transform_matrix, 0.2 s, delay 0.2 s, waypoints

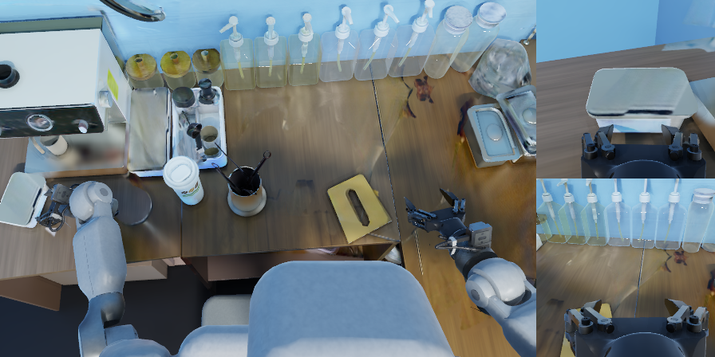R 417 -339 220, 79 20 -58, 23 -97 -1, 89. L 459 669 30, 16 77 -62, 98 -20 0, 70. Camera 31 17 1312, 37 1 -93, 0 -100 -1
right matrix: 0.563 0.235 0.793 0.417 0.126 -0.972 0.199 -0.339 0.817 -0.012 -0.577 0.220; gripper: 0.089
left matrix: 0.123 0.979 0.159 0.459 0.604 -0.201 0.771 0.669 0.787 0.001 -0.617 0.030; gripper: 0.070

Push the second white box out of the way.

left matrix: 0.129 0.979 0.158 0.445 0.603 -0.204 0.771 0.748 0.787 -0.004 -0.616 0.031
